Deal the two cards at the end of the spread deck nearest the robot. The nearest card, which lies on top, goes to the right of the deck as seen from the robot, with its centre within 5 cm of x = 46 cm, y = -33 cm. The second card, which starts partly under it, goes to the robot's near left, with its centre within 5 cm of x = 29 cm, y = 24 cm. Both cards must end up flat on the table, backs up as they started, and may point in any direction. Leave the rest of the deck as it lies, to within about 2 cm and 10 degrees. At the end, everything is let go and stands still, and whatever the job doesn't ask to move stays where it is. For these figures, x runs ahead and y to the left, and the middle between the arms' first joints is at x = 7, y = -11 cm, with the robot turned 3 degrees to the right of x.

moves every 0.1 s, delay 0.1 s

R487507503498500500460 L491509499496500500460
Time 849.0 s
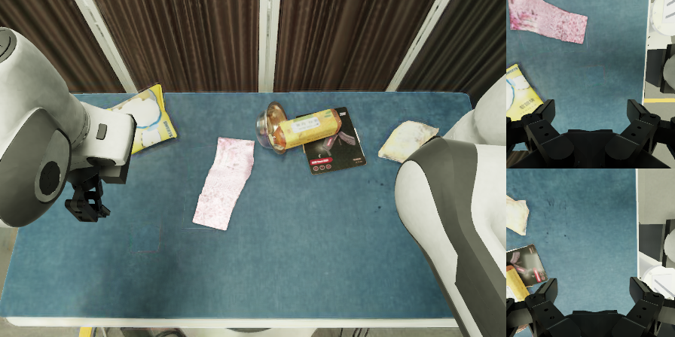C566 R569646302499600499492499400085e559561186 L441646309500600499495499400085e435561193

R474513506496499500460 L481517498491499500460
R476512506496499500460 L483515500492499500461
R479510507496500500471 L486513502493500500471
R477511506496500501481 L486515498492500501481
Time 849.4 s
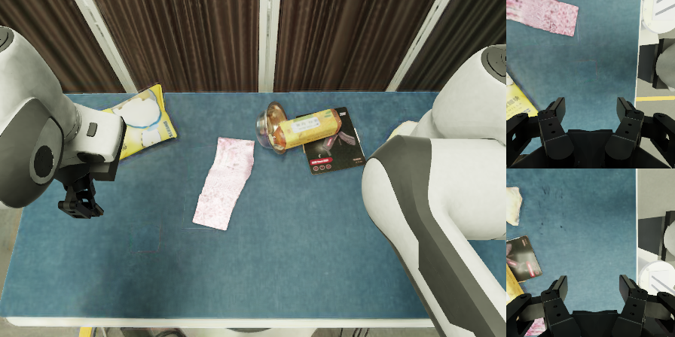C566 R560651304499600494493494400052e560558192 L435652309500599489496489401052e435558201

R467517507495500500490 L479523497489500500490
R479512506497500500500 L486515502493500500500
R483509506497500500500 L488512502494500500500
R478511506496500501500 L487516498492500501500
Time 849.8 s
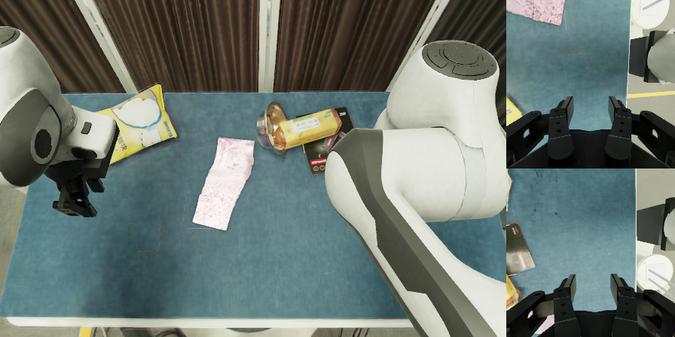C566 R550656306499599489493489401043e559556201 L429659308499597477496477403042e435555212

R467519507494499500500 L481526497488499500500
R479513506496500500500 L488517503493500500500
R482510506497500500500 L489513503494500500500
R477511505496500501500 L487515498492500501500
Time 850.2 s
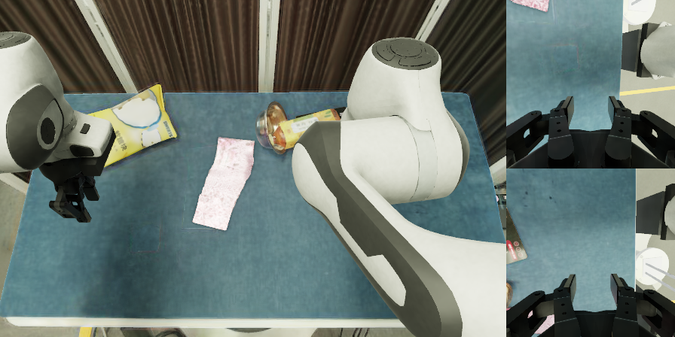C566 R541662308499598483494483402043e559554211 L423667307499594466497466406042e435554225

R467519507494499500500 L483527497489499500500
R480513507496500500500 L489519503493500500500
R483510506497500500500 L493511503496500500500
R478512504496500500500 L492509499496500501500
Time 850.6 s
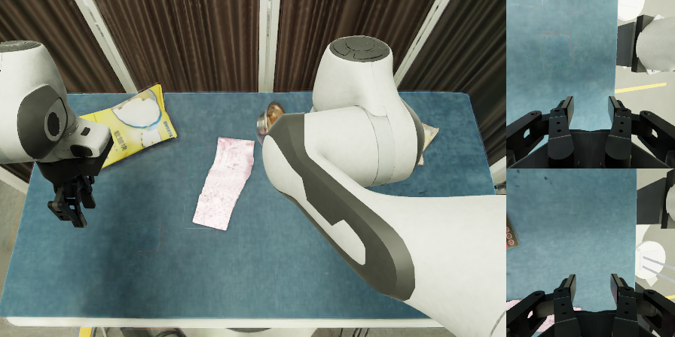C566 R531667310499597477495477403043e557554222 L418675307499589455498455411042e434554237

R467520506494499500500 L489518497493499500500
R480514507496500500500 L492514501496500500500
R484511507497500501500 L495507504
R479512505497500500500 L497503501
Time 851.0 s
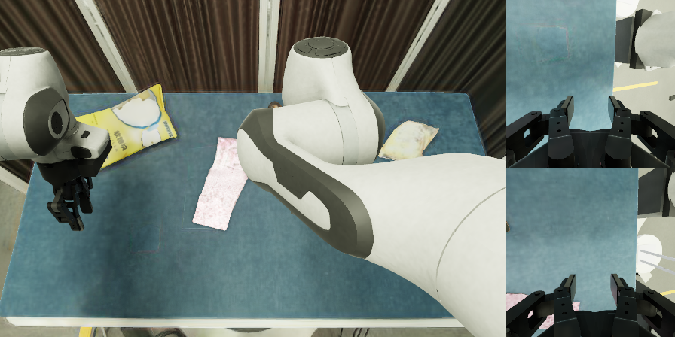C566 R522674312499596471495471404043e555555234 L415681306499587450498450413042e433555243

R468520506494499500500 L495509498
R480515506496499500500 L496509499
R484511507497500500500 L498504500
R479512505497500500500
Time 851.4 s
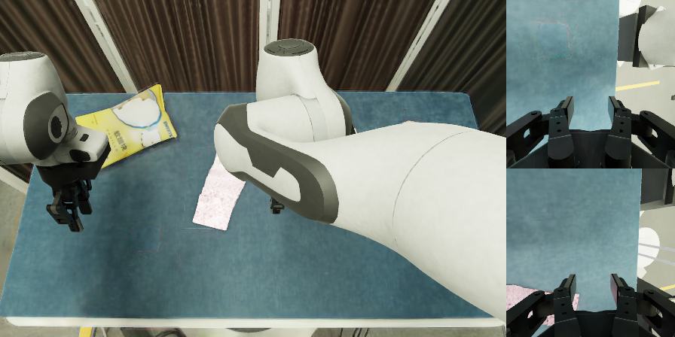C566 R512680314499594465496465406043e553558245 L414683306499587450498450413042e433555244

R468521506494499500500
R480516506496500500500
R485512507497500500500
R480512505496499500500
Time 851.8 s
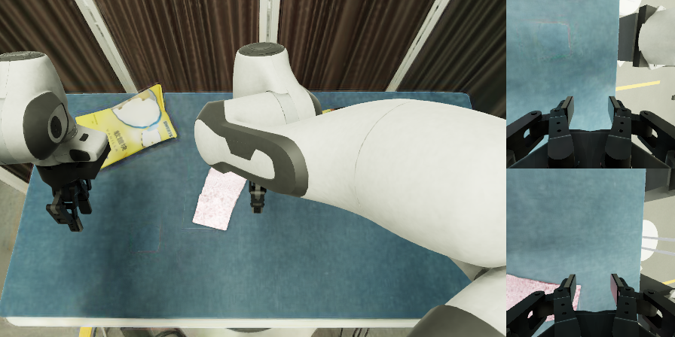C566 R501687317498591459497459409043e549563257 L414683306499587450498450413042e433555244

R469521505494499500500
R481517506496500500500
R486512507497500499500
R480512505496499499500
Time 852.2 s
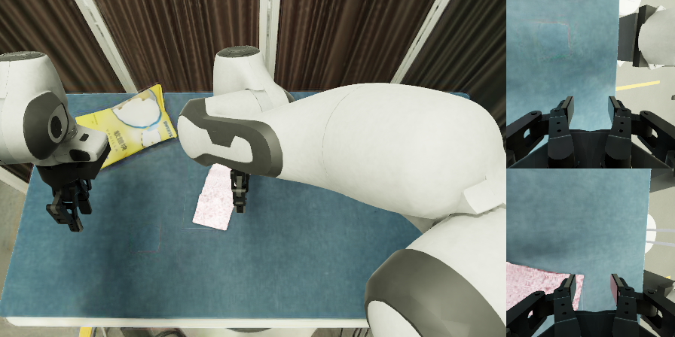C566 R494693318498589455498455411043e546569265 L414683306499587450498450413042e433555244

R471521506495499500500
R481518505496500500500
R490509506
R489505504
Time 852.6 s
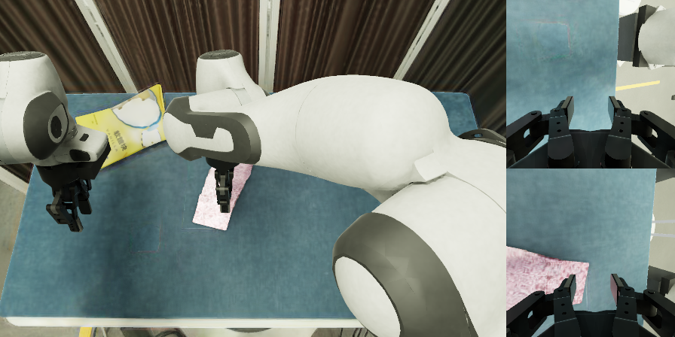C566 R485700320498587450498450413043e543576273 L414683306499587450498450413042e433555244

R485511503
R488513502
R492508504
R494504503
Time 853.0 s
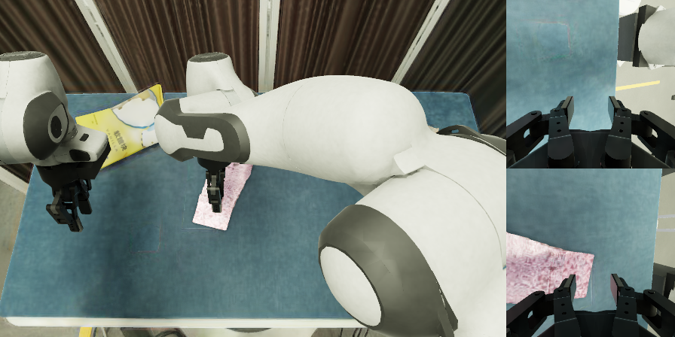C566 R480704321498587450498450413043e541579275 L414683306499587450498450413042e433555244

R494504501
R495505501
R495505502
R494506503
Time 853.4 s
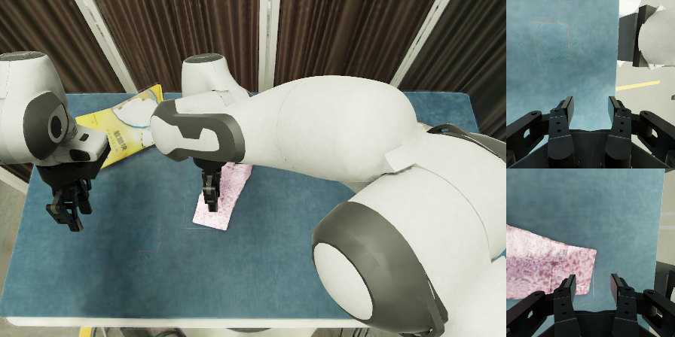C566 R478705322499587450498450413043e539580276 L414683306499587450498450413042e433555244

R496505502
R498503501
hold
hold
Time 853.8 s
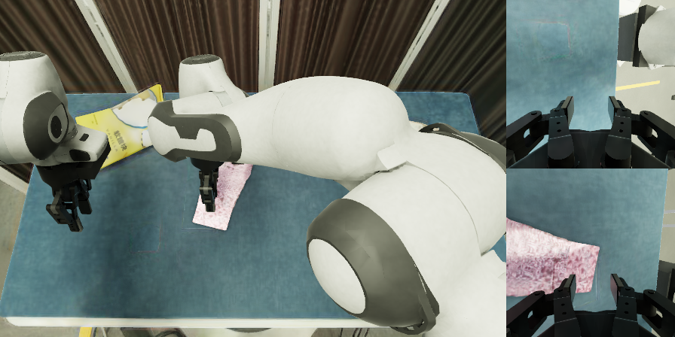C566 R477706322499587450498450413043e538582277 L414683306499587450498450413042e433555244

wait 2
R497506490
R494513480
R492520475
R493521479
R496518488
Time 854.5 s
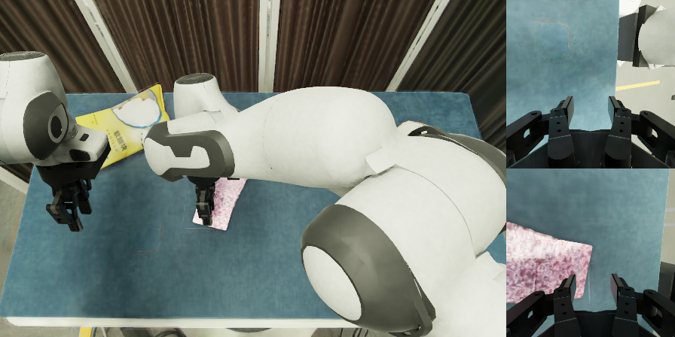C566 R474713314500587450498450413043e537582277 L414683306499587450498450413042e433555244

R497518493
R498514497
R499510499
R502507498
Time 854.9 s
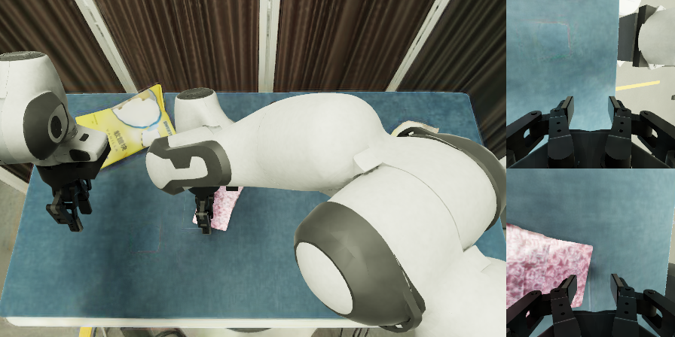C566 R474719312499587450498450413043e536583278 L414683306499587450498450413042e433555244

R506504497
R513501496
R519500494
R526501493
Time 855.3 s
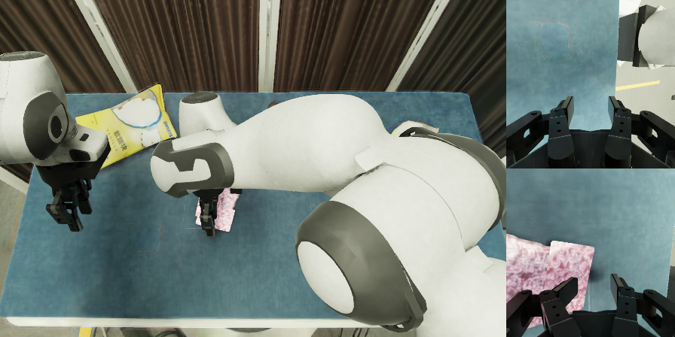C566 R480719310499587450498450413043e538582277 L414683306499587450498450413042e433555244

R529502492
R533503492
R534502493
R525501495
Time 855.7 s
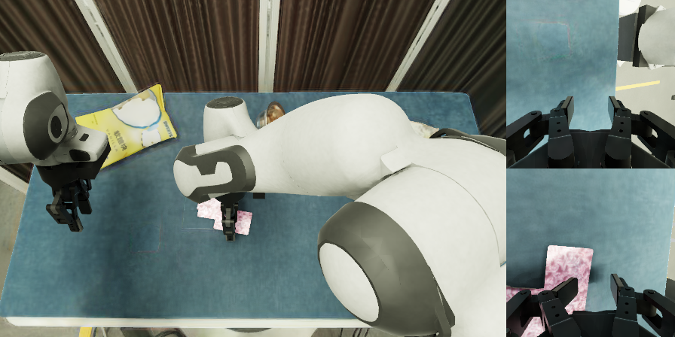C566 R491720308499587450498450413043e542578275 L414683306499587450498450413042e433555244

R524501497
R528501497
R536501496
R538500498
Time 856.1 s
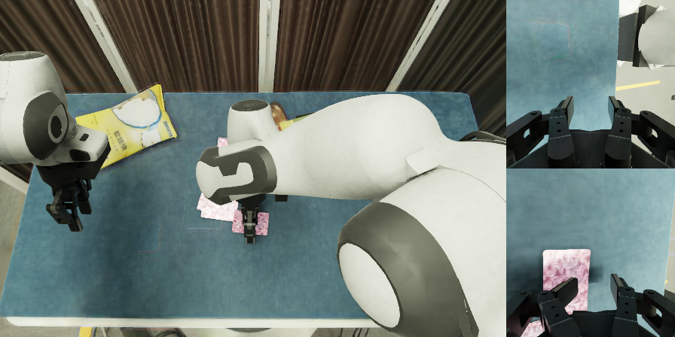C566 R505720306499586450498450414043e547574272 L414683306499587450498450413042e433555244

R534500499
R533501499
R535502500
R536501501
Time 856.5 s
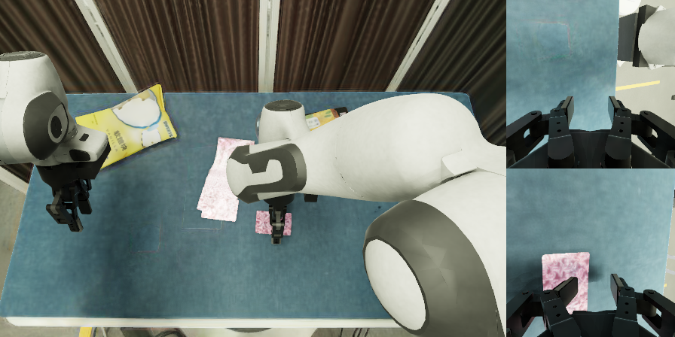C566 R518720306499586450498450414043e551572271 L414683306499587450498450413042e433555244

R535500502
R534500502 L509501504
R534501503 L518503507
R534501503 L524505509
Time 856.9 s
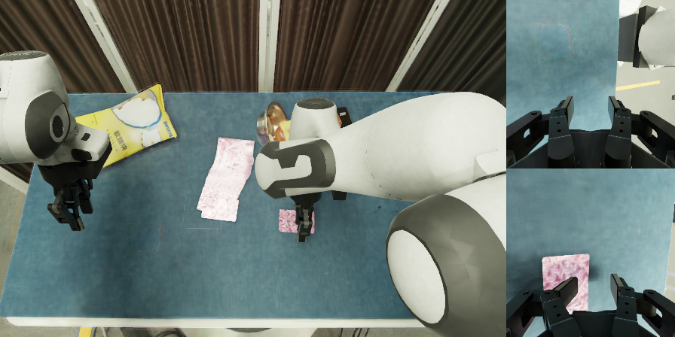C566 R532719308499587450498450413043e556570270 L417683307499587451498451413042e434555244

R534501504 L527508509
R534500504 L529509511
R534500504 L531509512
R529500504 L531511512
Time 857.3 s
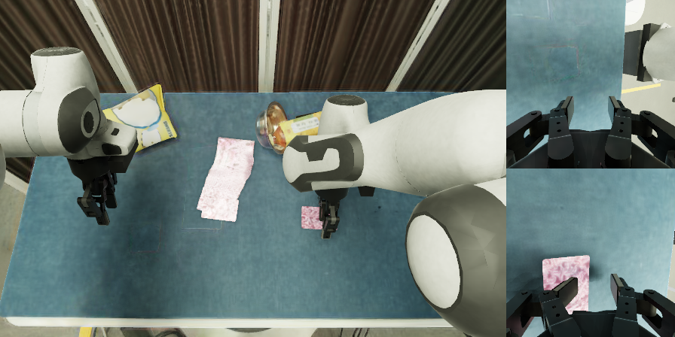C566 R547720310499587450498450413043e560570269 L429686311498587450498450413042e436556249

R523500504 L530512512
R518500504 L529511511
R514501502 L530512512
R511502501 L530513512
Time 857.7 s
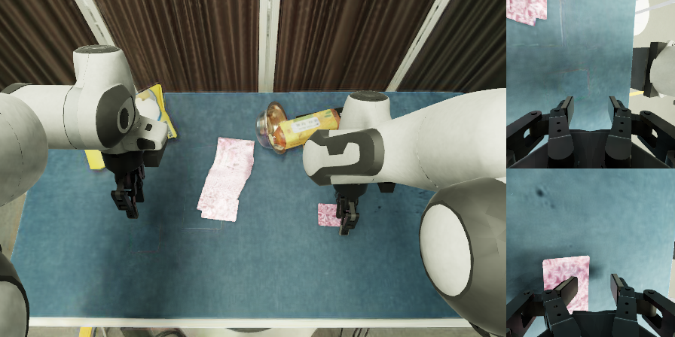C566 R555719312499587450498450413043e562570270 L442690315499587450498450413042e439558255

R508502501 L528514511
R504497501 L528514511
R502491501 L529514511
R500488500 L528515511
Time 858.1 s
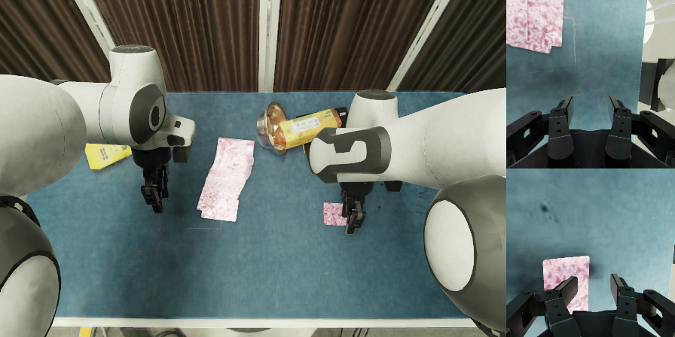C566 R557718312499587450498450413043e563569269 L454695319499587450498450413042e442561262

R499481501 L529516511499499500500
R499476503 L528517511
R499474504 L527516511
R499472508499500500540 L523515509
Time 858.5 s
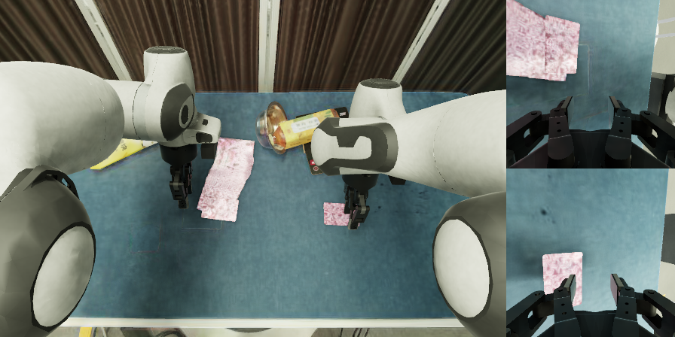C566 R558709314499587450498450413043e563566264 L466702323499586450498450414042e445565269

R499472509499500500540 L518511507
R499472511500500500540 L515510506
R499478507500500500531 L512508505
R499485505499500501521 L509507504
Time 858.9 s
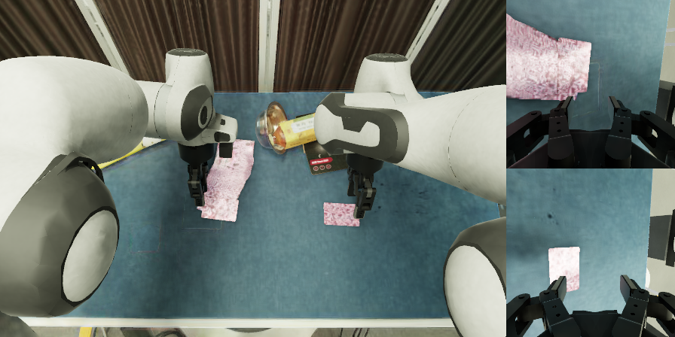C566 R558698318500587450498450413074e562564260 L472706325499586450498450414042e448568274

R499489506499500501512 L506505503
R499489507 L505504502
R499490504 L505504502
R499492502 L504503502
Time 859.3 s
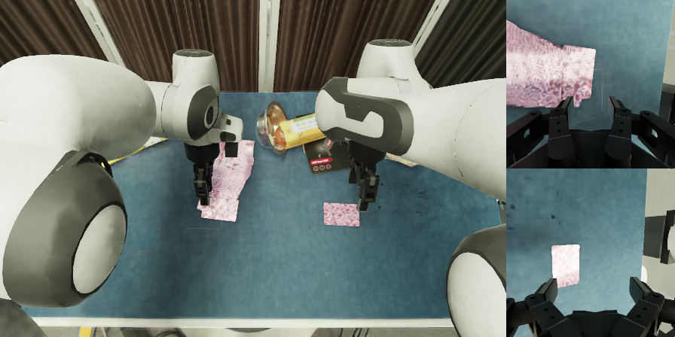C566 R558693320500586450498450414085e562563258 L474707326499586450498450414042e449569275

R499493502 L503503502
R499494503 L503503501
R499494503 L504504501
R499493503 L504504502
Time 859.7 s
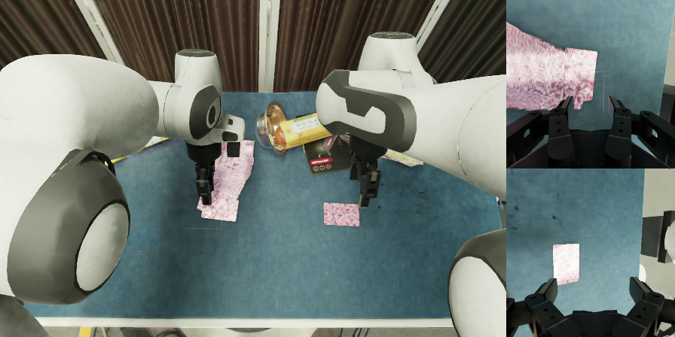C566 R558691322500586450498450414085e562563258 L475707327499586450498450414042e449570276

R499496501 L502503502
L501502501
hold
hold
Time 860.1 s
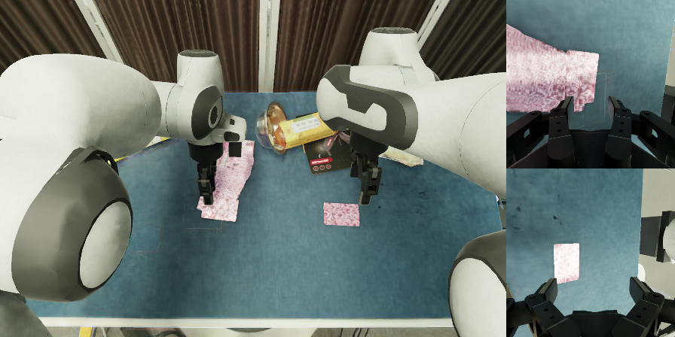C566 R557690322500586450498450414085e562563258 L475708327499586450498450414042e449570277

hold
hold
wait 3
L508505493
L517510486
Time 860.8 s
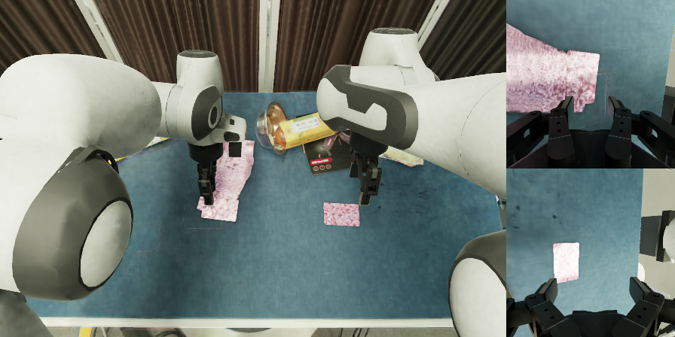C566 R557690322499586450499450414085e562563258 L476708326499586449499449414042e450570277

L521515483
L518517485
L510516491
L506515494
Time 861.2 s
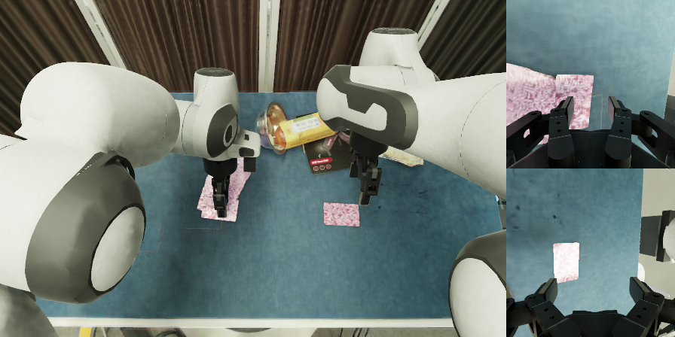C566 R557690322499586450499450414085e562563258 L483715320499586449499449414042e452572278

L503511498
L502509500
L499507498
L496504496
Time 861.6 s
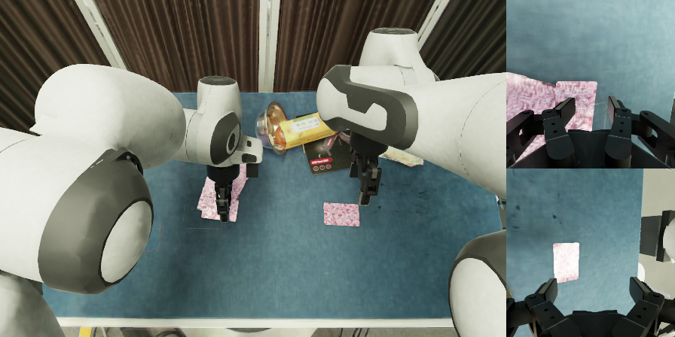C566 R557690322499586450499450414085e562563258 L484719319499586449499449414042e453573279

L490500493
L485499491
L481500489
L481501488
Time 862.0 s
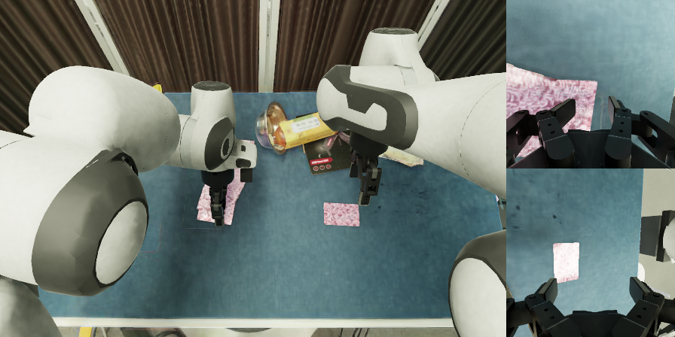C566 R557690322499586450499450414085e562563258 L478719315499586449499449414042e451571278

L480501487
L479501487
L478501486
L477501485
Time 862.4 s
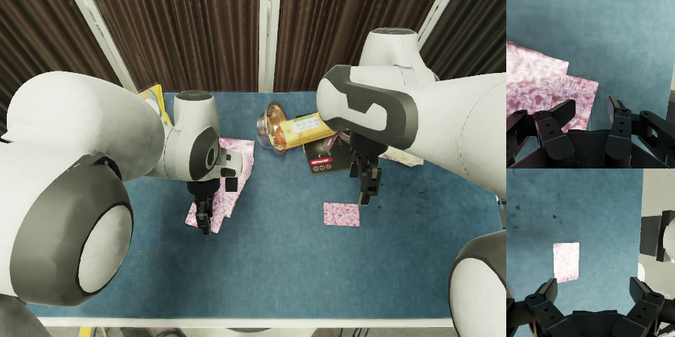C566 R557690322499586450499450414085e562563258 L471719311499586449499449414042e449569275

L475501484
L473500483
L470500482
L469500481
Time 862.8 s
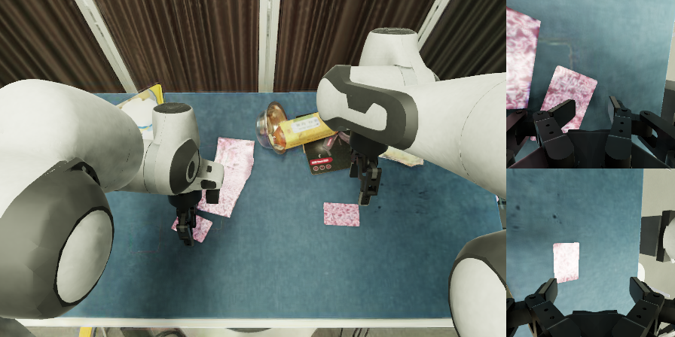C566 R557690322499586450499450414085e562563258 L459720303499586449499449414042e445566271

L478500486
L478500486
L475500484
L470500481
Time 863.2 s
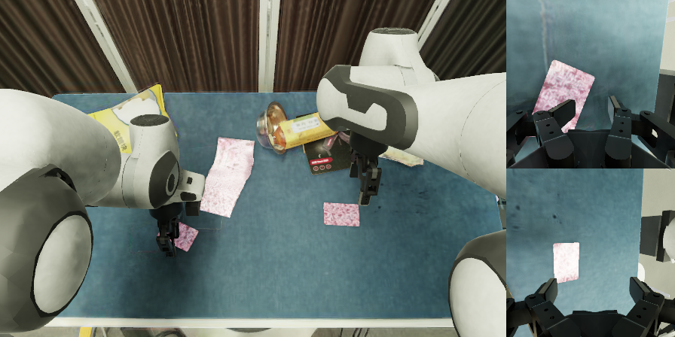C566 R557690322499586450499450414085e562563258 L451720297499586449499449414042e442564268

L469500481
L471499482
L472499482
L471500481
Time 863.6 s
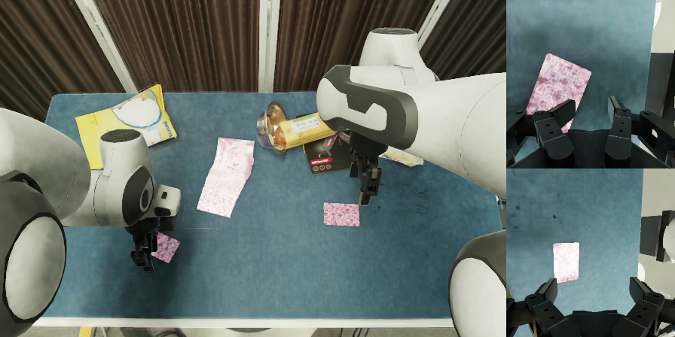C566 R557690322499586450499450414085e562563258 L437720289499586449499449414042e438562264

L470500481
L471500481
L471500482
L471499482
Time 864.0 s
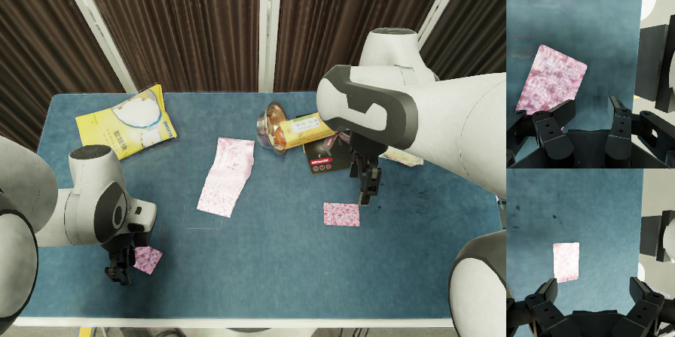C566 R557690322499586450499450414085e562563258 L426720282500586449499449414042e434560261

L471500482
L472500483
L474500484
L480500489
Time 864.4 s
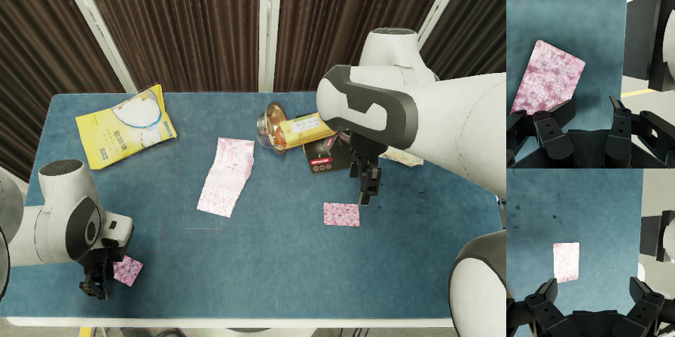C566 R557690322499586450499450414085e562563258 L415720275499586449499449414042e431559259

L486499493
L494492497
L498485499
L499472502
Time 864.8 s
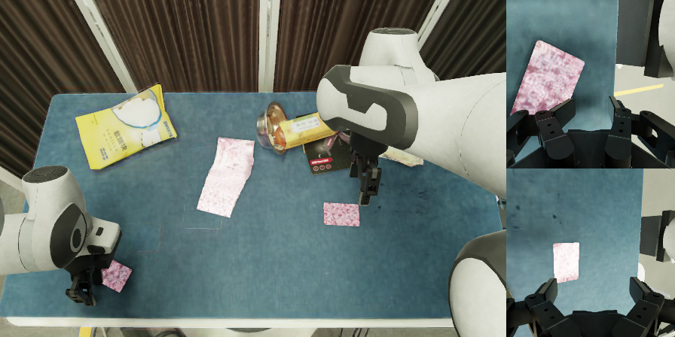C566 R557690322499586450499450414085e562563258 L412717273499586450499450414042e430558253

L499464505
L499454512500500500540
L500450517500500500540
L501452520499500499539
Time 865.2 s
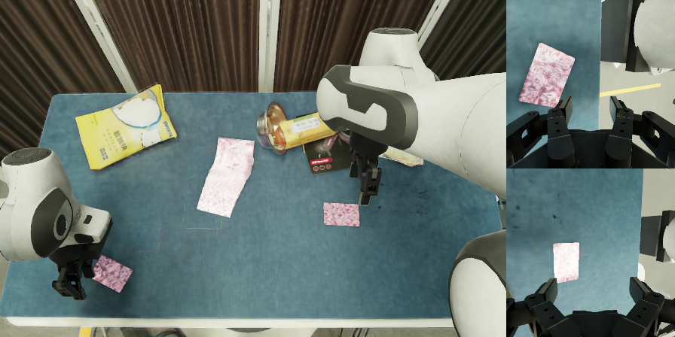C566 R557690322499586450499450414085e562563258 L411700278499587451499451413055e431554237

L501459519499500499530
L500479511499500500521
L501494503499501500512
L502503497
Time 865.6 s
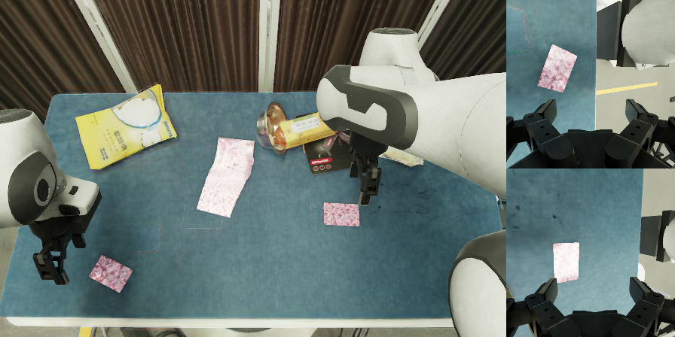C566 R557690322499586450499450414085e562563258 L411689283500586450499450414085e432553229

hold
hold
hold
hold
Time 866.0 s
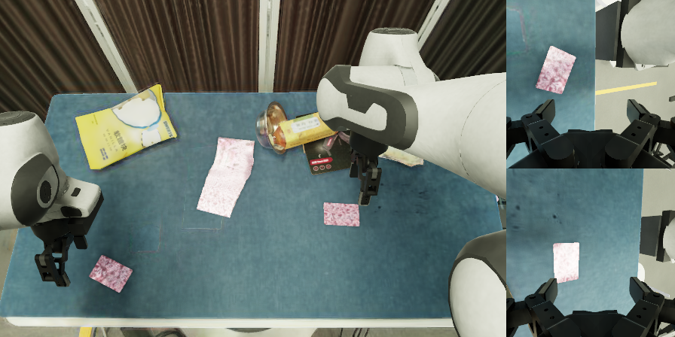C566 R557690322499586450499450414085e562563258 L411690283499586450498450414085e432553229

hold
hold
hold
hold
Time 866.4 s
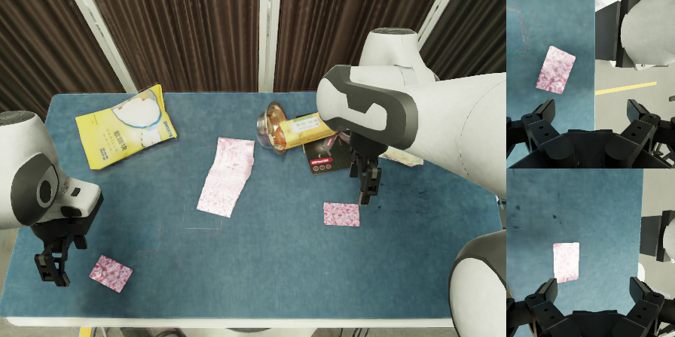C566 R557690322499586450499450414085e562563258 L411690283500586450498450414085e432553229

hold
hold
hold
hold
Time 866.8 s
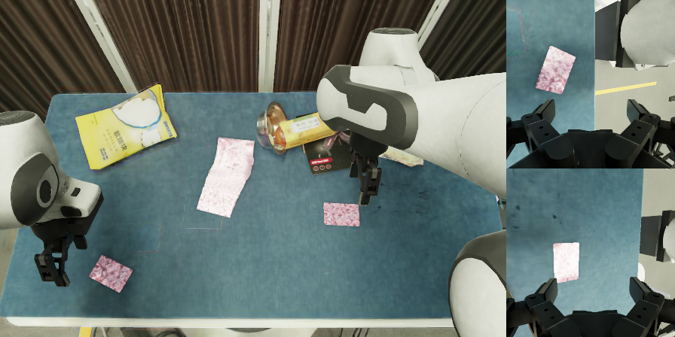C566 R557690322499586450499450414085e562563258 L411690283500586450498450414085e432553229

hold
hold
hold
hold
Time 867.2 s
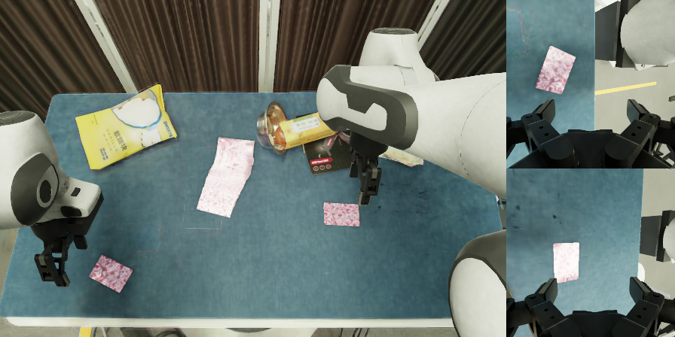C566 R557690322499586450499450414085e562563258 L411690283500586450498450414085e432553229

done
